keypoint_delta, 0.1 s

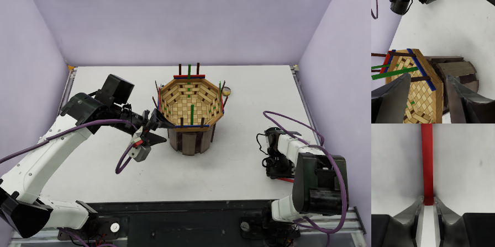R 348 910 359, 42 90 -12, -27 -1 -96, 10. L -47 614 366, 86 48 -17, -50 71 -50, 44. Camera 927, 1 84 55, 100 -1 0

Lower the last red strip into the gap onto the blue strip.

R489472481506495515522494533 L500500500498503498502497502
